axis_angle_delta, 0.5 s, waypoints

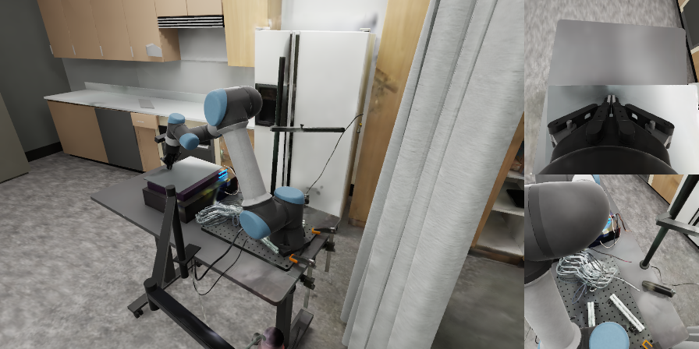R 665 279 169, 32 16 -93, 46 -89 0, 1. Camera -732 590 785, 76 -48 -44, -54 -84 0

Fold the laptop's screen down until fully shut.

position: -0.3 -0.1 -1.2; rotation: -0.14 0.98 -0.13 0.8; gripper: 0.0
